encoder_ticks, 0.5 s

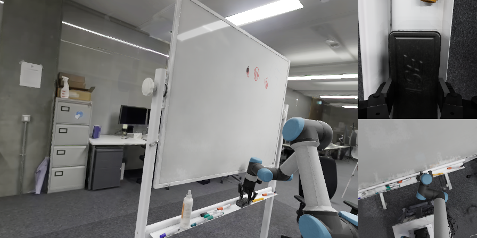R joints -211 -61 111 -145 -86 57, 576 -167 23, 12 0 -99, -99 -5 -12, 43. Camera -117 1057 576, 78 -62 -5, -61 -78 14
-349,1349,3312,393,1066,2692,43

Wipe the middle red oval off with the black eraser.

-430,1156,3468,355,1141,2626,3
